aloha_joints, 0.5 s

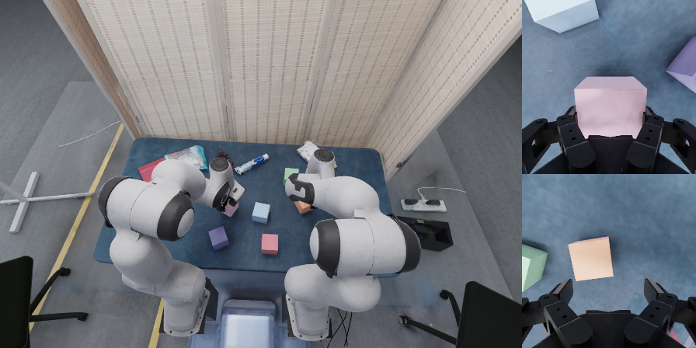R joints 4 -12 -4 -157 -2 145 29, 392 -253 155, 0 -1 -100, -96 -29 0, 85. L joints -12 2 -8 -155 0 158 55, 383 113 86, 0 -1 -100, -87 50 -1, 63. Camera -162 -37 1231, 53 0 -85, 3 -100 2
[-0.203, 0.041, -0.144, -2.708, 0.005, 2.754, 0.965, 0.74, 0.062, -0.204, -0.077, -2.739, -0.038, 2.532, 0.511, 1.00]

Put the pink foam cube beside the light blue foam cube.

[-0.306, 0.103, -0.184, -2.622, 0.037, 2.724, 0.466, 0.27, 0.075, 0.076, -0.090, -2.656, 0.022, 2.729, 0.326, 1.00]
